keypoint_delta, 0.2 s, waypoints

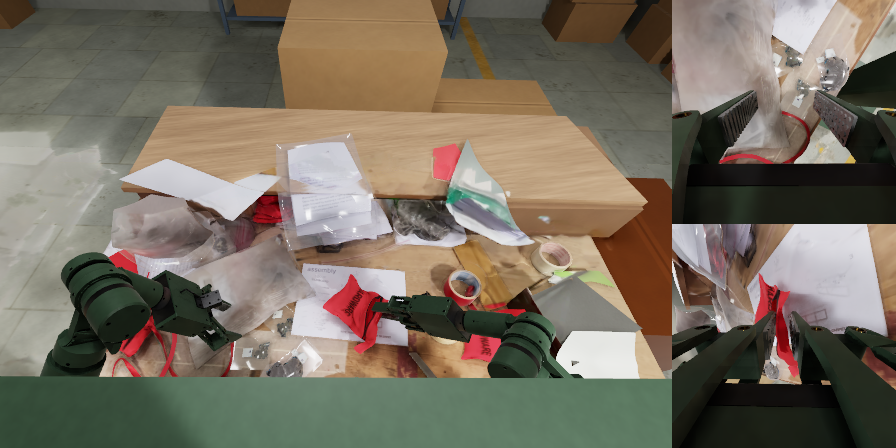R 115 750 284, -58 73 37, 64 68 -35, 16. L -231 706 239, 26 96 14, 47 0 -88, 68. Base. Head 0 54. Camera 849, 0 81 58, 100 -1 0

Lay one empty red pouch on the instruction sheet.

R473519500503498506493491508 L500500500502500496498500504 B500500500 E500500
